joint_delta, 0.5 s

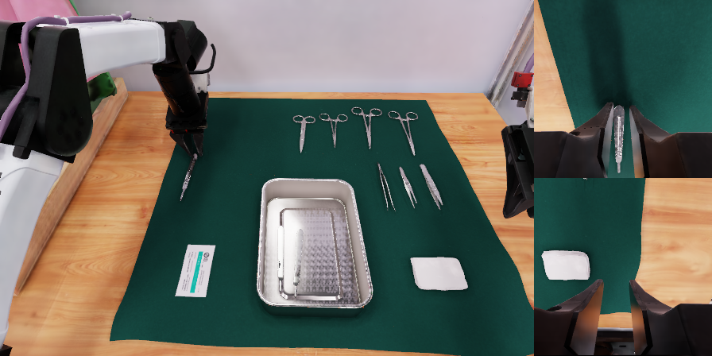R joints -11 75 55 -49 -5 -11, 254 -349 119, 36 1 -93, 2 -100 -1, 28. L joints -16 146 128 -57 0 -14, 499 159 17, 25 -7 -97, -3 -100 6, 18. Camera -69 -10 494, 71 2 -70, 2 -100 -1

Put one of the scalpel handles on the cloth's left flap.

R500500500500500500501 L466410480435480467499
